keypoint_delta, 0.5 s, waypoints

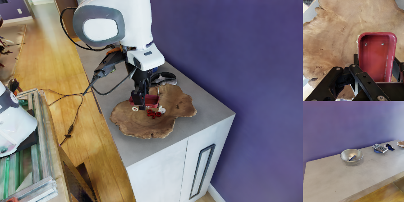R -46 368 433, 1 100 1, 22 -1 97, 50. Camera 450, -4 64 77, 100 5 0

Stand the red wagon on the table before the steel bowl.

R495462500507500536489501458
